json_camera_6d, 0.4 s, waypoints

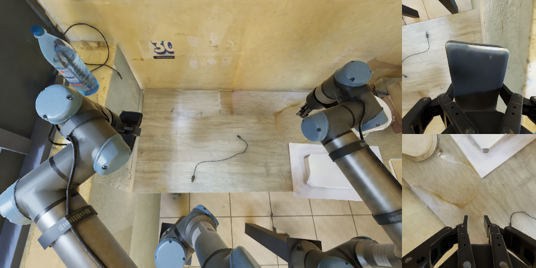R 444 -100 808, 6 23 97, -63 76 -14, 31. L -269 -8 652, 1 17 99, -99 -16 3, 80. Camera 991, 3 -34 -94
{"right": {"position": [0.444, -0.100, 0.808], "rotation": [0.775, 0.603, -0.186, -0.629, 0.764, -0.143], "gripper": 0.031}, "left": {"position": [-0.269, -0.008, 0.652], "rotation": [-0.162, 0.973, -0.165, -0.987, -0.159, 0.034], "gripper": 0.080}}

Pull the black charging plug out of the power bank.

{"right": {"position": [0.486, -0.120, 0.773], "rotation": [0.775, 0.603, -0.187, -0.629, 0.764, -0.142], "gripper": 0.032}, "left": {"position": [-0.332, -0.022, 0.610], "rotation": [0.010, 0.987, -0.163, -1.000, 0.005, -0.026], "gripper": 0.040}}
